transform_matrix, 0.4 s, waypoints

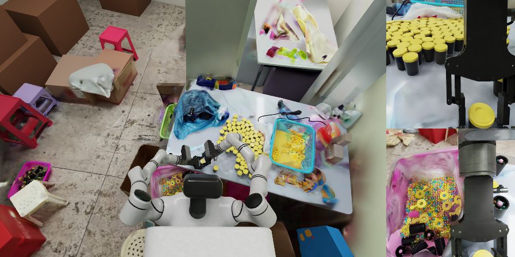R 368 -49 57, -8 49 -87, 99 17 0, 45. L 365 -44 19, 14 -81 -57, -99 -17 0, 45. Camera -142 38 1332, 51 -1 -86, 2 -100 3
right matrix: -0.151 0.985 -0.084 0.368 0.853 0.172 0.492 -0.049 0.499 0.003 -0.867 0.057; gripper: 0.045
left matrix: 0.097 -0.985 0.141 0.365 -0.565 -0.171 -0.807 -0.044 0.819 -0.001 -0.573 0.019; gripper: 0.045

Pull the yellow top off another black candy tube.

right matrix: -0.151 0.985 -0.083 0.368 0.854 0.172 0.491 -0.049 0.498 0.003 -0.867 0.057; gripper: 0.000
left matrix: 0.098 -0.985 0.141 0.366 -0.564 -0.172 -0.808 -0.045 0.820 -0.001 -0.573 0.020; gripper: 0.000
